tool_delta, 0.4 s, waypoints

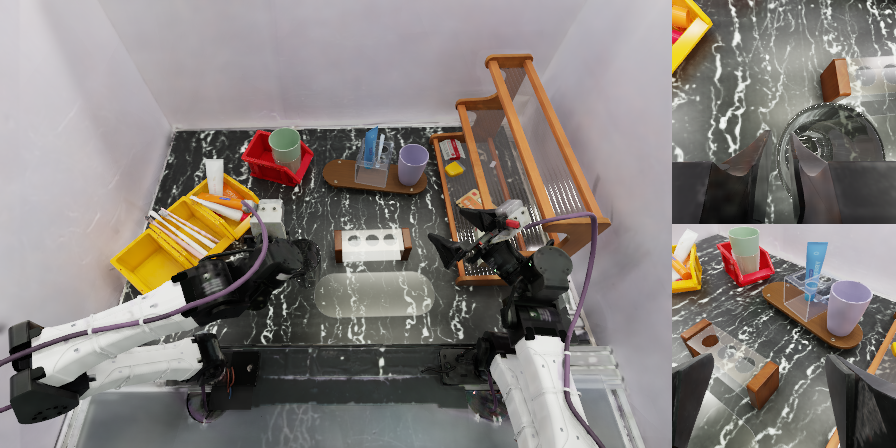R 222 622 368, -61 -5 79, 79 0 61, 90. L -120 651 323, 12 52 85, 99 -10 -7, 10. Camera 849, -2 86 51, 100 2 0

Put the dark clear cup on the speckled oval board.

R500500500500500500501 L475533495507503495490
